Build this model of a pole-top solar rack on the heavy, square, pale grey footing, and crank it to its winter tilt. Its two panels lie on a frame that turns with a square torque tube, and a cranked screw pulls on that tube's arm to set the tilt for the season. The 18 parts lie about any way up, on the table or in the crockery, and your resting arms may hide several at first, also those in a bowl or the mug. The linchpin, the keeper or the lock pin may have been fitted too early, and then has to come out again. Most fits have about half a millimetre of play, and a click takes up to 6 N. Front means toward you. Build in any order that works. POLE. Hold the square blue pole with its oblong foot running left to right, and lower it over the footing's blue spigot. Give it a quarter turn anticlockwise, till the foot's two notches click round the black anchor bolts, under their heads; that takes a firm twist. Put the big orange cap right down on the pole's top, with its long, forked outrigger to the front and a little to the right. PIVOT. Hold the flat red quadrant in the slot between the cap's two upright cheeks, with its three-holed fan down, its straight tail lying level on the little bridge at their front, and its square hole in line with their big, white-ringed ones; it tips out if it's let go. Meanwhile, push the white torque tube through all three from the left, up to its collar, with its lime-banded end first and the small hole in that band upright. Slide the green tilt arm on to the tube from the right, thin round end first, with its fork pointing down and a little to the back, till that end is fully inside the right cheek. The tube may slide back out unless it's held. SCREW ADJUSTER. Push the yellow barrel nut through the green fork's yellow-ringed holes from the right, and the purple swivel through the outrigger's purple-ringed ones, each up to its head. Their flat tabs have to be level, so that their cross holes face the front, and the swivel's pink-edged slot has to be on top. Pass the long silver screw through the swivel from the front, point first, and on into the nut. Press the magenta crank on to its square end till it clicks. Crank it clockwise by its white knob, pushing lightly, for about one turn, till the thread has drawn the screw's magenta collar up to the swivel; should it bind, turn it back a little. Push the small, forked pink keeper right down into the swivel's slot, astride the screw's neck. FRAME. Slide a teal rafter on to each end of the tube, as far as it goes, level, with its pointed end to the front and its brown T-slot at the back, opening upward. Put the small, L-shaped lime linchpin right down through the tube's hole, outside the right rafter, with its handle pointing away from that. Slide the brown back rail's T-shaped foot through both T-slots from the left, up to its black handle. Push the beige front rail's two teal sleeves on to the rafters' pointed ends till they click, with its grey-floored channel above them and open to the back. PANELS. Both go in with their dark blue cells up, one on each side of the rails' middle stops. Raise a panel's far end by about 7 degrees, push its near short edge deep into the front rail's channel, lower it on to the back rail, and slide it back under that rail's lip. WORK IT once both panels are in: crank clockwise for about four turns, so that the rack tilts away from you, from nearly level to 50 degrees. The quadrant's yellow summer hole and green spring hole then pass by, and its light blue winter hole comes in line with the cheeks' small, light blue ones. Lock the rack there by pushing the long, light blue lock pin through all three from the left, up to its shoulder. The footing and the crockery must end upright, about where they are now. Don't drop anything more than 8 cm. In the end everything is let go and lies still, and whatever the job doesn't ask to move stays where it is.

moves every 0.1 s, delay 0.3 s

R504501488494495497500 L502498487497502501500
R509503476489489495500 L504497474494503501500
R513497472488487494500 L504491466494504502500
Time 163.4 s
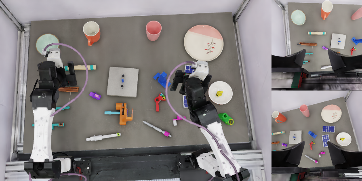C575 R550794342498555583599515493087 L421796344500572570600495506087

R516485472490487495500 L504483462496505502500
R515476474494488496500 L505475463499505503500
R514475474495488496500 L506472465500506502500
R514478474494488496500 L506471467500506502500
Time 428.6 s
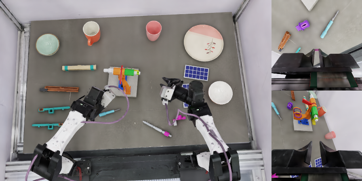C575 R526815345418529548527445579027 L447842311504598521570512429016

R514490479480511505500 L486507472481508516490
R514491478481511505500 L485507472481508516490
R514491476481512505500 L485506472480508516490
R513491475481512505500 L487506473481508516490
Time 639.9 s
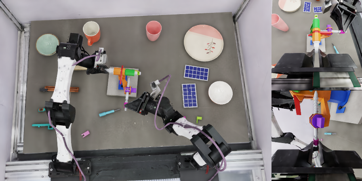C575 R486830320413527542530595502019 L465817357584553493493498400013

R501500506
R501500507
R500501507
R499501507
R499501507
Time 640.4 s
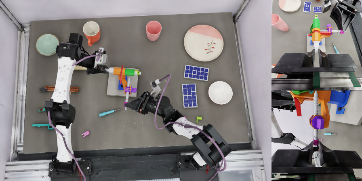C575 R487829321414527542530595501019 L465817357585553493493498400013

R500501507
R499501504
R499501502
hold
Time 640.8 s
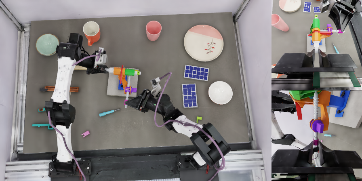C575 R487829324414527543531595501019 L465817357585553493493498400013

hold
hold
R499501500499500501490
R499501500498500501490
R499500501497500501490
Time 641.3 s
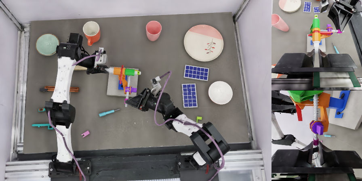C575 R487829325414527543531595501019 L465817357585553493493498400013

R500499501497500501490
R500499503497500501490
R501500503496500501490
R500500505497500501490
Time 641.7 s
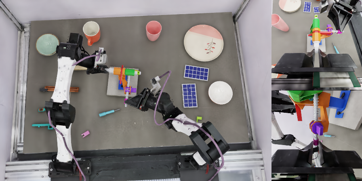C575 R486829325413527542530595501019 L465817357585553493493498400013

R500500505497501500490
R500500505497501500490
R501500505
R501500506
